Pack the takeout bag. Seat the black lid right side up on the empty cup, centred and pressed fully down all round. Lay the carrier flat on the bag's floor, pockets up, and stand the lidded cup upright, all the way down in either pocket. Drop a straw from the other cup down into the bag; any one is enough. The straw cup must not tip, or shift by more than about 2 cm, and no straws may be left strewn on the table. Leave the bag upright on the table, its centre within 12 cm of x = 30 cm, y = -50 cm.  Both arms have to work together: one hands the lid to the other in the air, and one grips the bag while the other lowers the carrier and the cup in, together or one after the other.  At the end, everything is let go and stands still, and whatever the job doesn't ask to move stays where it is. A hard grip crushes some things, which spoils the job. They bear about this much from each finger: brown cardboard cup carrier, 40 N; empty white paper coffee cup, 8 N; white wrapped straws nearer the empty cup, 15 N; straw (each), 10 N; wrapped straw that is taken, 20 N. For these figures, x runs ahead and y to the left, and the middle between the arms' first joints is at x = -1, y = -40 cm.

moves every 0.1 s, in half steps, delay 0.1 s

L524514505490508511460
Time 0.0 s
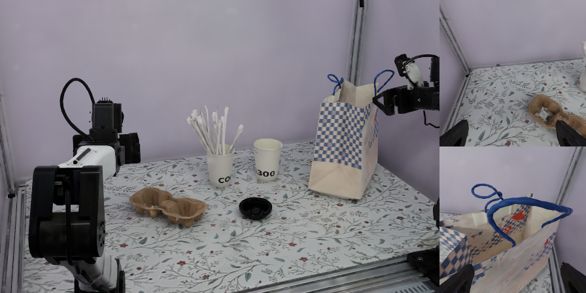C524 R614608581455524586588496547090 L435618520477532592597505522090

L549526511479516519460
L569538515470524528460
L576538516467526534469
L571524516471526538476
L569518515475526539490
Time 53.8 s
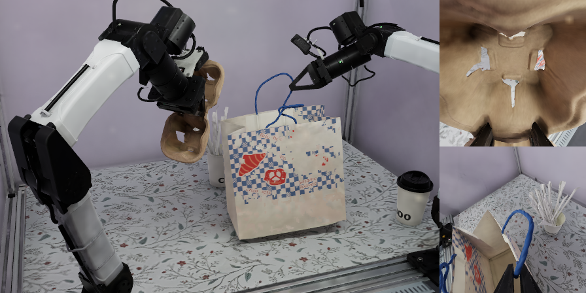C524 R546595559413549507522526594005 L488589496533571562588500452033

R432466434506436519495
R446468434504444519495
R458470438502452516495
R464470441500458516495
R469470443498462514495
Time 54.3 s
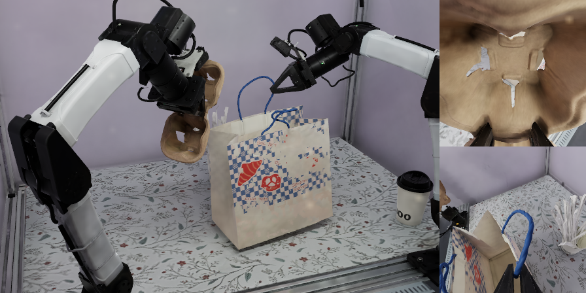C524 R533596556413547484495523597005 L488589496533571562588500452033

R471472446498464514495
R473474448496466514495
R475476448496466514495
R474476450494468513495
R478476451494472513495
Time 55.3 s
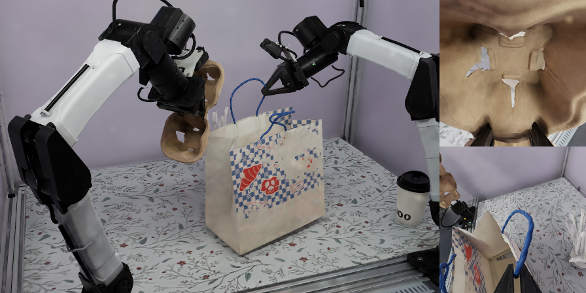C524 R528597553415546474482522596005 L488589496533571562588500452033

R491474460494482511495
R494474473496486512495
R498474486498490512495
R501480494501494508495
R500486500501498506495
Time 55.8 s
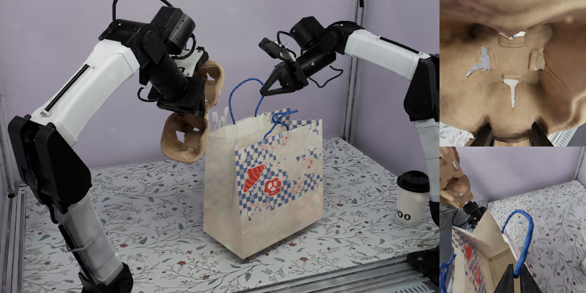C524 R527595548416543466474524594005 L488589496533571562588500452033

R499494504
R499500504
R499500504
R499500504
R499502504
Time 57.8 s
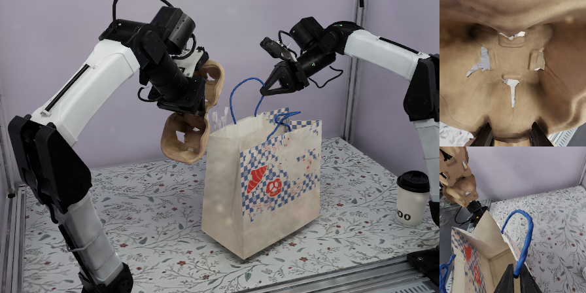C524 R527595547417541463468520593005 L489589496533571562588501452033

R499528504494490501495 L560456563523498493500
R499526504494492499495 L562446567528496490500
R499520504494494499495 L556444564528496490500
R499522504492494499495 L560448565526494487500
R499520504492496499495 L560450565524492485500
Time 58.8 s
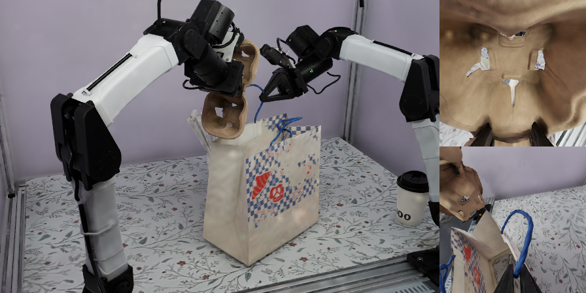C524 R527599547418540458464522591005 L508582515536557573588504453033

L530470530514494488500
L527472528512494489500
L523470523510494489500
L521470521510494489500
L518472519509494491500
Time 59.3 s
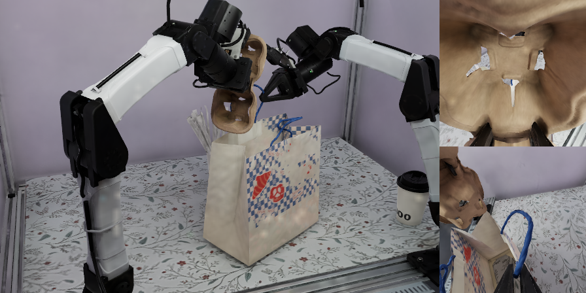C524 R527599547418540458464522591005 L513581520537553576589503455033

L518476519509496491500
L516476514509496491500
L513478512507496493500
L509478507507496493500
L507480507507496495500
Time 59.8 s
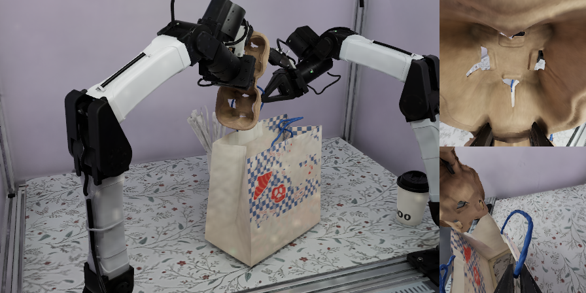C524 R527599547419540457464523590005 L514580522537551578590502456033

L505482505505498495500
R500496502 L505482505505498495500
R500496502 L505484505505498495500
R500496502 L506488503
L504494501
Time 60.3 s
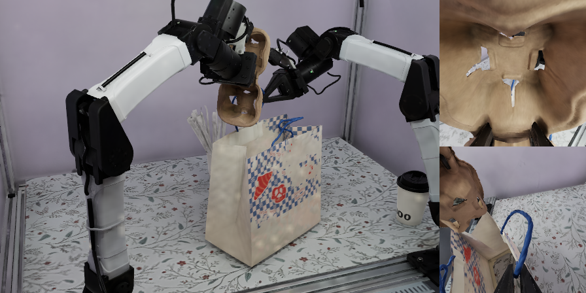C524 R527599547419540457464523590005 L515578522537549579590501457033

hold
R500496502
hold
hold
hold
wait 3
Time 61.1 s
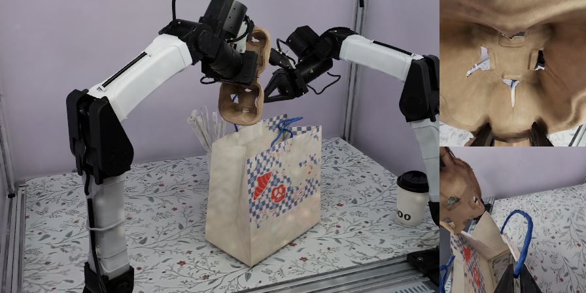C524 R527599547419541458465523591005 L516577522537548580590501457033

R500496498
R500496498
R500496498
R500496498
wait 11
L509514511500498498490
L519526523503498494490
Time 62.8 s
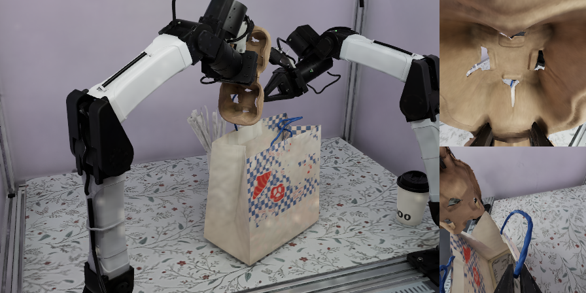C524 R527599547418540459465521591005 L516577522537548580590501457033

L526542532497492490490
L530556534490488485490
L526554532484484482490
L521552525482482483490
L514548518483484488490
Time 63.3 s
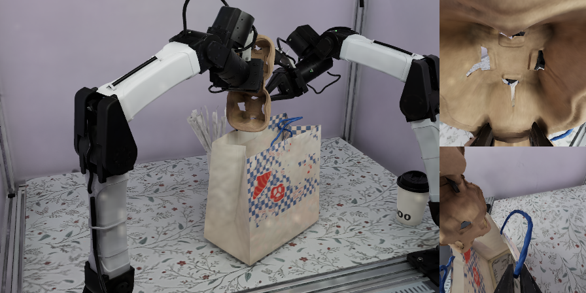C524 R527599547418540459465521591005 L520583527537549579592494461033

L507544511485488492490
L501540504486492496490
L500538502488494500490
L500540502488494502490
L500546500487496506490
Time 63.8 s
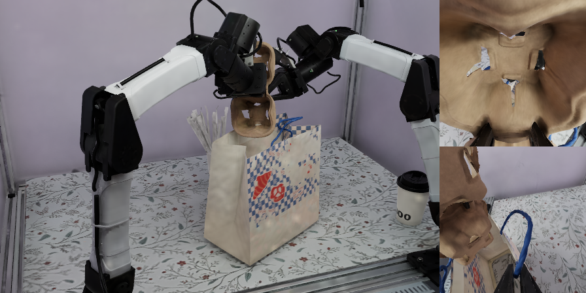C524 R527599547418540459465521591005 L521587529535551578593486467033

L496546497487498508490
L495544495487498510490
L495542495489498509490
L497538496489498509490
L497532496491500507490
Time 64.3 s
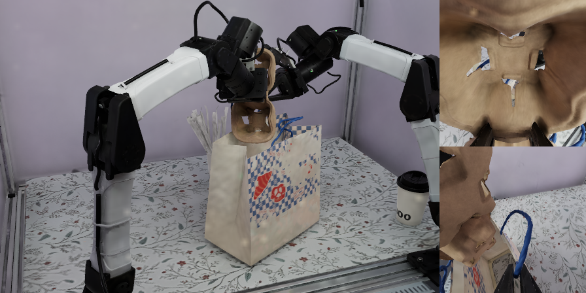C524 R527599547418540459465522591005 L521591529533555577594487469033

L497528496493500507490
L496526497493500505490
L497524496493500505490
L496524497493500505490
L496522497495500505490
L498520498496500503490
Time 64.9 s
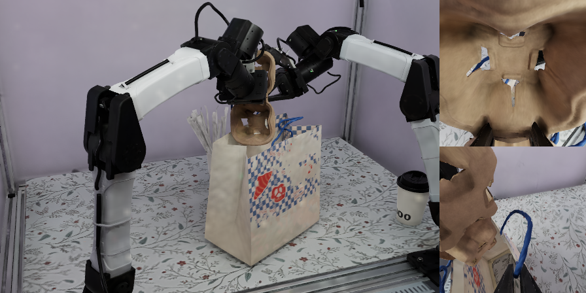C524 R527599547418540458465522591005 L521592529532557576594488469033

L498516498
L500506498
L500498500
L500496500
L500494500
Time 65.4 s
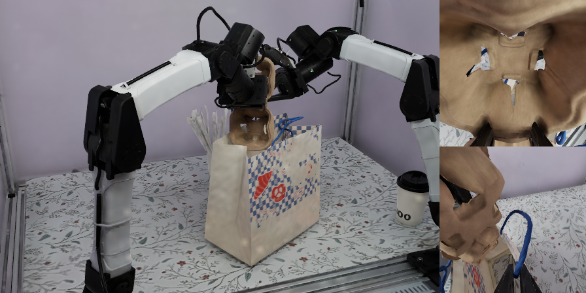C524 R527599547418540458464522591005 L521595528531559574594489469033

L500494500
L500494500
L500494500
L500494500
L500494500
L500494500
L500494500
L500494500
L500496500
L500496500
L500496500
L500496500
L503500496498502502490
L503506492493506505490
L503508492491506507490
L505514495491506507490
L508524499489504507490
L508532499489504509490
L508532503491502507490
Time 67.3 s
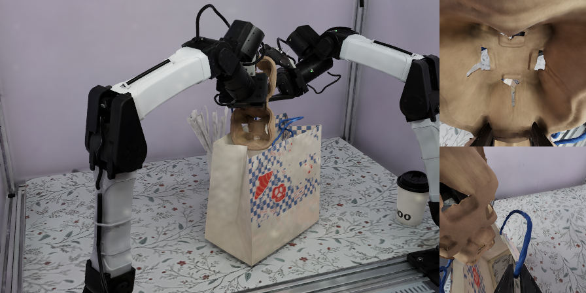C524 R527599547418540458464522591005 L521595527533561572594488467033

L507528505491500505490
L507522505494500503490
L509526507492498503490
L511528508492498501490
L509526507492498501490
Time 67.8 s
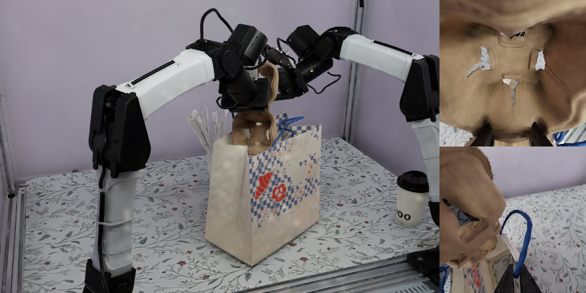C524 R527599547419540458464522591005 L522598528532564570594488468033

L509526505492496499490
L509528505490496499490
L509528505490496499490
L507532505488496500490
L508534501488498502490
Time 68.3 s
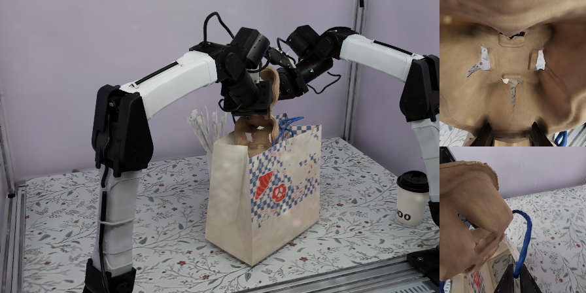C524 R527599547419540458464522591005 L524601528532565568594485470033

L506530499490498503490
L503528494489500505490
L499530494489502507490
L499530494489502509490
L497534492488504513490
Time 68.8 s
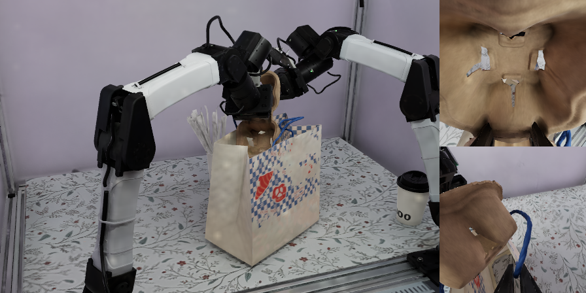C524 R527599547419540458464522591005 L524603528532568566594483471033

L497538492488506515490
L497534492490506515490
L497532492492508515490
L497532492494512517490
L497532494493512519490
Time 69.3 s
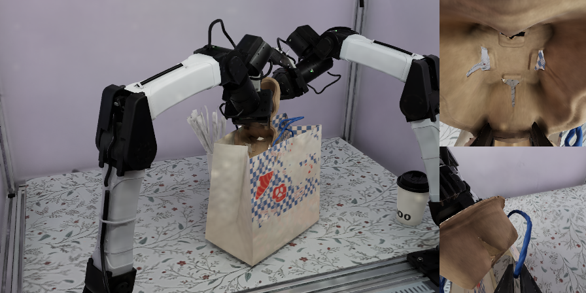C524 R527599547419540458464522591005 L524607527531572563594486470033

L499536494493514521490
L499540494491514521490
L499538494493514521490
L499534492493516519490
L499532494495516520490
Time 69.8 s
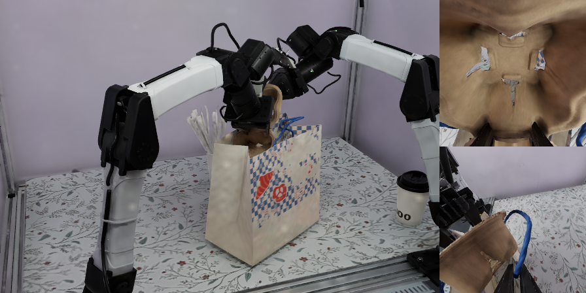C524 R527599547419540458464522591005 L523610526529575560593492465033

L499532494495516520490
L499530496494512517490
L499530496494510515490
L499526496494508511490
L499518496495506509490
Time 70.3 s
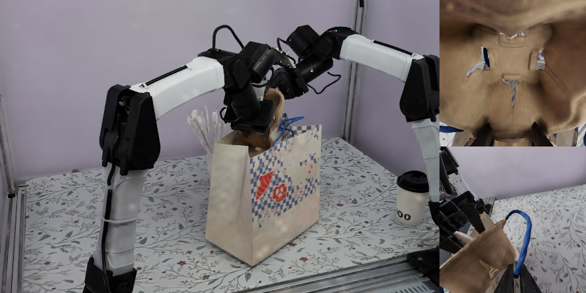C524 R527599547419540458464522591005 L524612526528577557592496460033

L499516496497504510490
L499516496497504510490
L498514498497504508490
L500508500
hold
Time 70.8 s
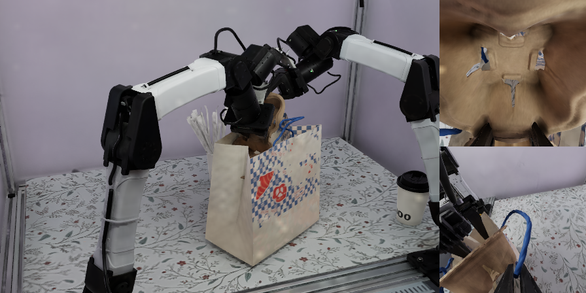C524 R527599547419540458464522591005 L523615525526579555591499458033

hold
L500496500
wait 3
L502504498498502502490
L506510499496504503490
L506512499493506505490
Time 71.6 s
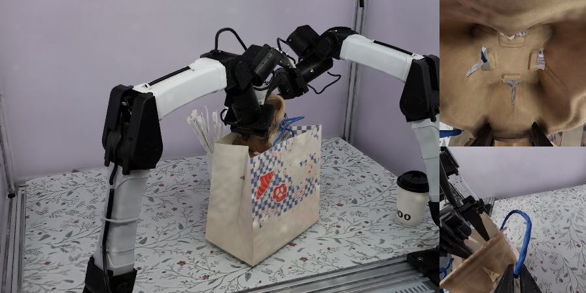C524 R527599547419540458464522591005 L523615525526579555591500458033

L508518499495510507490
L506522497495512509490
L506520497497514510490
L506518499499514510490
L508516501499514510490
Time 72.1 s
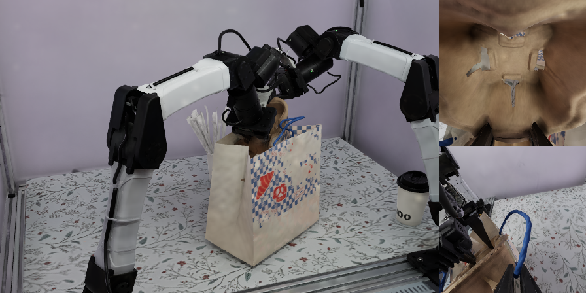C524 R527599547419540458464522591005 L524617525525581552588503453033

L508514501501514508490
L508516501499514510490
L506518499499514510490
L508522497497514508490
L506520497497514508490
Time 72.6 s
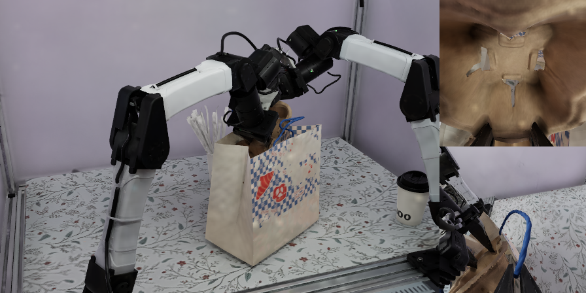C524 R527599547418540458465522591005 L525619526525582551584508447033

L506518497497512504490
L506522497496512503490
L508524499494512501490
L508528501494512501490
L510532503492512501490
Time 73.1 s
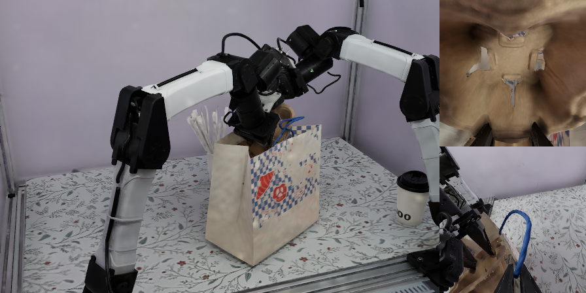C524 R527599547418540458465522591005 L526619525526583549580510441033

L512536504492514499490
L512534504490514497490
L512534504491514495490
L513534506489514494490
L513534506489512494490
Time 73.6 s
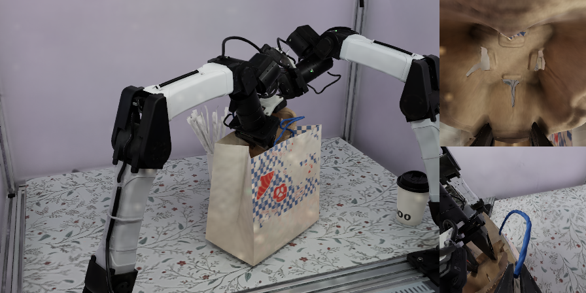C524 R527599547419540458464522591005 L527622526530584545576508436033

L513536506489510494490
L511532506489506494490
L507528507491502495490
L503530508491498495490
L501530508490496497490
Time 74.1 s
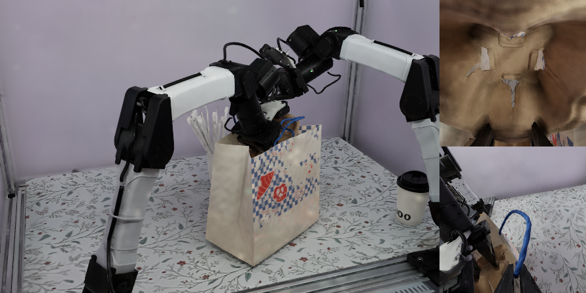C524 R527599547419540458464522591005 L529626526533586540573503432033

L499530508490494497490
L497534508490492499490
L497536506488492498490
L495536505488492498490
L495538505488492500490
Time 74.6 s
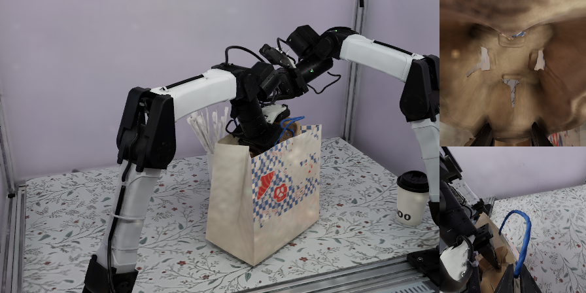C524 R527599547419540458464522591005 L530628526533587538574501433033

L493542505488494502490
L493544505489494505490
L493550505489494505490
L493554507489494507490
L495558507487494508490
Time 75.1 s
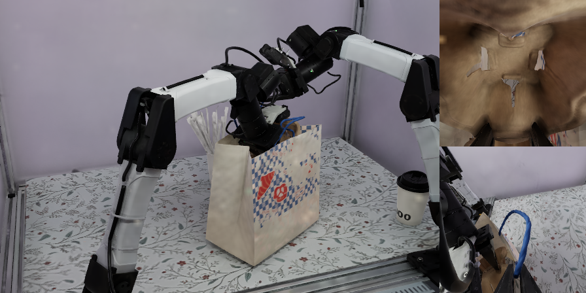C524 R527599547419540458464522591005 L530628526534587537574500433033

L495564507487494508490
L500500500500500500490
L500500500
hold
L496502503
L488496511504498499490
L484492516508498499490
L486492514508498499490
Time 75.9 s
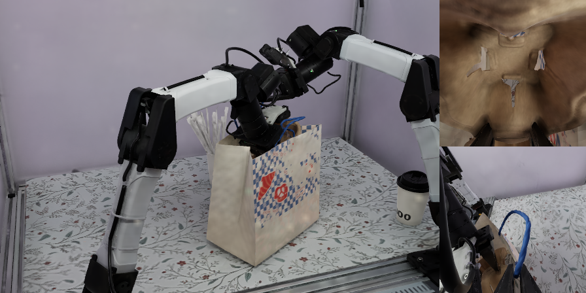C524 R527599547419540458464522591005 L531629526534587536573499432033

L488492511506498499490
L488492511506496499490
L487494510504496499490
L487494510504496499490
L487494510504496499490
L489494509504496499490
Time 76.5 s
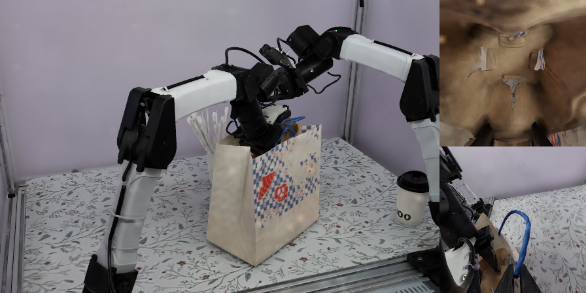C524 R527599547418540458464522591005 L531629527535586537573500432033

L489494507
L496494501
L501490496
L503488496
L501490496
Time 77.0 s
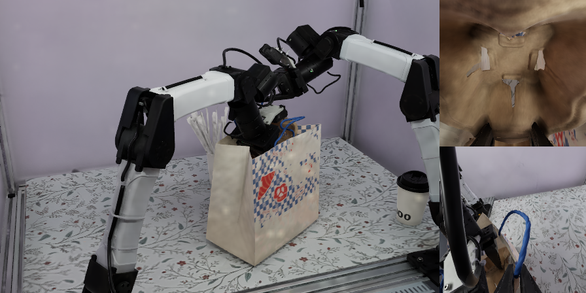C524 R527599547418540459465521591005 L529629528534586539574501433033

L503494496
L503498496
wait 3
L505504495494498497490
L509508493491496495490
L509510491491496495490
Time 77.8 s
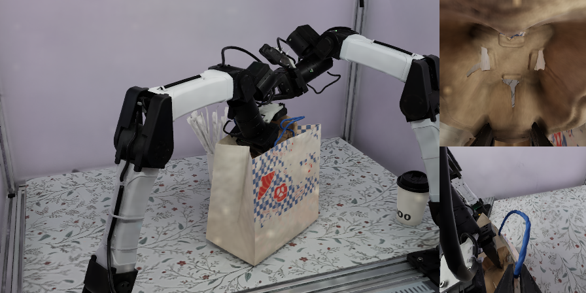C524 R527599547418540459465521591005 L529628528534585539574501433033

L509516491489496494490
L509522491486496496490
L509524493488496496490
L507528495488496500490
L507534495488496502490
